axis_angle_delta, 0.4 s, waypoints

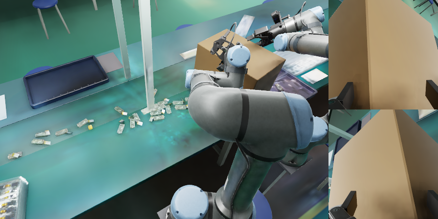R 492 -400 316, 55 60 -58, 4 -71 -70, 88. L 457 -224 313, 62 -52 -59, 6 -72 70, 88. Camera -161 495 956, 56 -33 -76, -50 -87 0

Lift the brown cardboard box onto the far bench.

right position: 0.0 0.4 1.1; rotation: 0.54 -0.62 0.57 0.8
left position: -0.1 -0.2 1.2; rotation: -0.72 -0.54 -0.44 1.0
